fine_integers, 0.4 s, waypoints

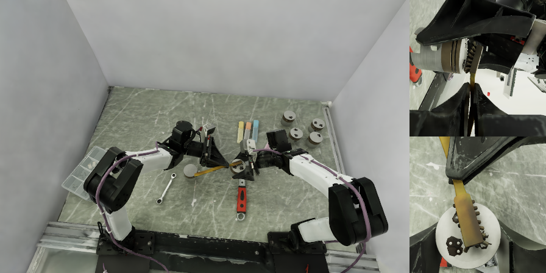R 244 -90 109, -1 94 -35, 100 1 1, 55. L 243 -51 159, -12 -98 -18, 3 -19 98, 6. Camera -109 26 901, 53 0 -85, -1 -100 0
24377,-9049,10902,-14545,-14863,-10164,5543,24305,-5075,15881,17535,-603,-1307,621

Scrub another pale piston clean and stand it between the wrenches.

24295,-9020,10835,-14600,-14816,-10132,1448,23814,-4678,14706,17337,-657,-1367,0
